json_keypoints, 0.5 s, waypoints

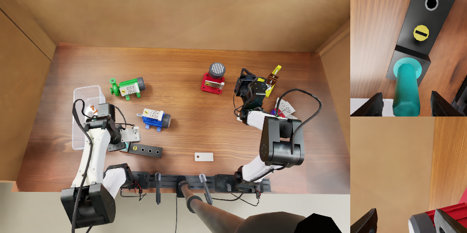R 477 -263 166, 97 4 -24, -25 5 -97, 53. L 150 279 104, 1 0 -100, -97 -25 -1, 42. Camera -37 23 930, 36 2 -93, 4 -100 -1
{"right": {"points": [360.5, -268.5, 195.6, 485.8, -265.1, 201.6, 467.7, -261.5, 130.8]}, "left": {"points": [148.6, 278.2, 224.4, 120.1, 270.9, 103.9, 180.3, 286.3, 104.8]}}

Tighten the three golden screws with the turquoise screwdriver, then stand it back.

{"right": {"points": [360.5, -268.5, 195.6, 485.8, -265.1, 202.0, 467.5, -261.4, 130.4]}, "left": {"points": [149.0, 277.5, 212.8, 118.0, 269.8, 92.8, 179.7, 285.4, 92.7]}}
